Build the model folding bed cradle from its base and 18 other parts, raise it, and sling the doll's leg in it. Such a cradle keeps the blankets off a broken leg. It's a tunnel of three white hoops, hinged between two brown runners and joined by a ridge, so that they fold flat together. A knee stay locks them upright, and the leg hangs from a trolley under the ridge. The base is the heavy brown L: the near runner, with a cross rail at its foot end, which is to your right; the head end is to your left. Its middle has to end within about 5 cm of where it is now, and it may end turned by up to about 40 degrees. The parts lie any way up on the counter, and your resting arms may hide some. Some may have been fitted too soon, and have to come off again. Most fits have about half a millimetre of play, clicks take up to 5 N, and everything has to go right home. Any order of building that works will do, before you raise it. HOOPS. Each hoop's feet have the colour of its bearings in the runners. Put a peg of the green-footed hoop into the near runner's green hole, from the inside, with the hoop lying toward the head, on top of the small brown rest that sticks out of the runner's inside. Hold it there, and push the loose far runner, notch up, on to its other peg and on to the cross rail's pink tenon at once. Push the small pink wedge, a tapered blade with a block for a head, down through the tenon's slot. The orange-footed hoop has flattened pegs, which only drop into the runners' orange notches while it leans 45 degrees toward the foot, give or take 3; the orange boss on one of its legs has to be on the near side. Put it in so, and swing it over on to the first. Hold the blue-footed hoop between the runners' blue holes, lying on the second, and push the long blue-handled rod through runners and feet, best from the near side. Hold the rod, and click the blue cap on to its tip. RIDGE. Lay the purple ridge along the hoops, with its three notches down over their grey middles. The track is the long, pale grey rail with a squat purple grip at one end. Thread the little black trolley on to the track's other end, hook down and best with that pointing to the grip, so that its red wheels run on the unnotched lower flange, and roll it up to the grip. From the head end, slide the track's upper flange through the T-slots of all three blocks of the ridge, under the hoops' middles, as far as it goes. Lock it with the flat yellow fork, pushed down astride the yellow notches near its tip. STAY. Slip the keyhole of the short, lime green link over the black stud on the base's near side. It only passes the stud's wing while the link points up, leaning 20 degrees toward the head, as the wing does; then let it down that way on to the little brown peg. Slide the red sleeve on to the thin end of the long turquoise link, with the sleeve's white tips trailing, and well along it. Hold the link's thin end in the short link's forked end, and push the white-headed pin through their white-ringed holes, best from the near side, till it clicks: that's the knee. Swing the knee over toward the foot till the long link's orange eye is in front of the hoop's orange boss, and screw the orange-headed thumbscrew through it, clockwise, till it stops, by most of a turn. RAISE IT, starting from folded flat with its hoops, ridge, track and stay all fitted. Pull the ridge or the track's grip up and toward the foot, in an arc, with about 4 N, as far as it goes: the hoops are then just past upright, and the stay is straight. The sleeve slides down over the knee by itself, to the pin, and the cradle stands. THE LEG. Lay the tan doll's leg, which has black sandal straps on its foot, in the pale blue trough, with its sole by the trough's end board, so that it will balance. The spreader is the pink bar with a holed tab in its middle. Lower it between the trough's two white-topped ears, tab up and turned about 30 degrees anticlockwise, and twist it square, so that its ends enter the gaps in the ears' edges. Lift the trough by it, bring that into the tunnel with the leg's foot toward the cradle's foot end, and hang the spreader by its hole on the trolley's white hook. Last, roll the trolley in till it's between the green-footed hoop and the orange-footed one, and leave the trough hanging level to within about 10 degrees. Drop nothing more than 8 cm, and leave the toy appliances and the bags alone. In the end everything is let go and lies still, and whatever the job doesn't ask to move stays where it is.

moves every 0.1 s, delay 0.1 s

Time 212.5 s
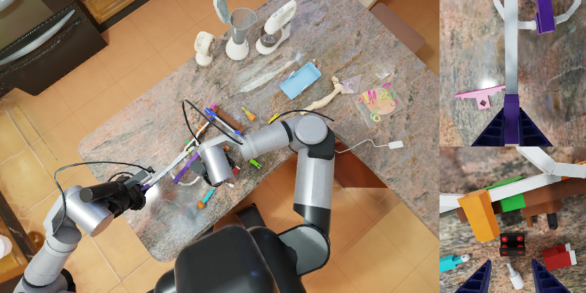C580 R503731263502600497580500561041e559651285 L433711250522596519566500424014e388655184

R501508500
R501508500500499499500
R500508500
R501507500
R501504500
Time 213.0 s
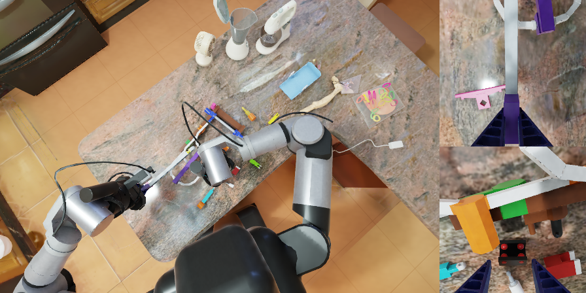C580 R503735263503600497579499561041e559653285 L433711250522596519566500424014e388655184

R501502500
R500501500500500500460
R500501500501500500460
R500501500500500500473
R501501500500500500474
